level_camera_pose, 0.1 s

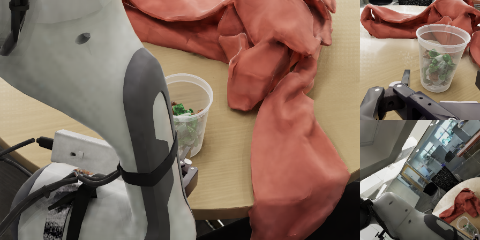R -25 678 551, 33 27 91, 94 -2 -33, 88. Camera 768, 1 75 66, 100 -1 0
R494669388533527591594498467088

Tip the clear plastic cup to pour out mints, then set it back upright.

R496673390534526590594500465088
